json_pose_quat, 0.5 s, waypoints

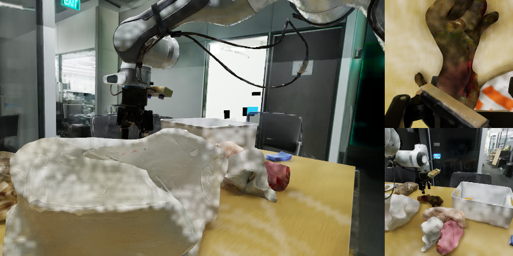R 678 105 112, 0 1 -100, -100 -6 0, 89. Camera 74 472 254, 69 -71 -12, -71 -70 6
{"arm": {"position": [0.678, 0.105, 0.112], "rotation": [0.003, -0.728, 0.685, 0.004], "gripper": 0.089}}

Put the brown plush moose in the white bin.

{"arm": {"position": [0.692, 0.092, 0.011], "rotation": [0.001, -0.724, 0.690, -0.003]}}
